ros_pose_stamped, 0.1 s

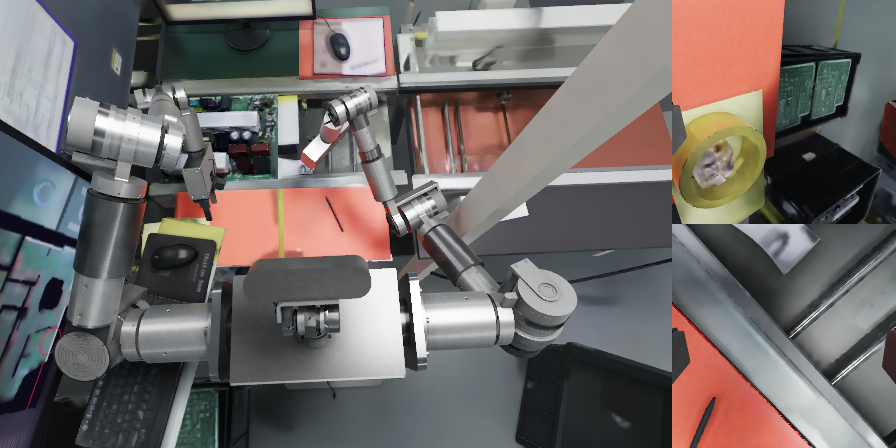R 503 -4 223, 16 16 -97, 74 -67 1, 77. L 333 297 273, -60 0 -80, -80 -8 60, 75. Camera -28 -38 1248, 29 0 -96, -4 -100 -1
right_pose: {position: {x: 0.5028, y: -0.0036, z: 0.2226}, orientation: {x: -0.907, y: -0.404, z: -0.109, w: 0.041}}
right_gripper: {position: 0.0766}
left_pose: {position: {x: 0.3333, y: 0.2968, z: 0.2726}, orientation: {x: 0.696, y: -0.644, z: -0.233, w: 0.215}}
left_gripper: {position: 0.0752}

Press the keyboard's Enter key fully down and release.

right_pose: {position: {x: 0.5029, y: -0.0035, z: 0.2227}, orientation: {x: -0.907, y: -0.405, z: -0.109, w: 0.041}}
right_gripper: {position: 0.0750}
left_pose: {position: {x: 0.3351, y: 0.2734, z: 0.3139}, orientation: {x: 0.617, y: -0.698, z: -0.214, w: 0.293}}
